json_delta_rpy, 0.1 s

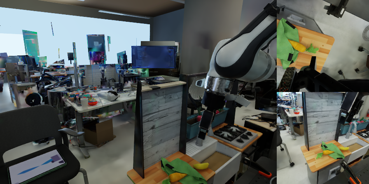R 420 117 336, 3 22 -98, -43 89 18, 85. Camera 115 603 636, 81 -53 -25, -54 -84 0

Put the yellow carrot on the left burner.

{"arm": {"position": {"x": 6.4, "y": -3.0, "z": -12.7}, "rotation": {"roll": 0.0, "pitch": -0.7, "yaw": 2.2}}}
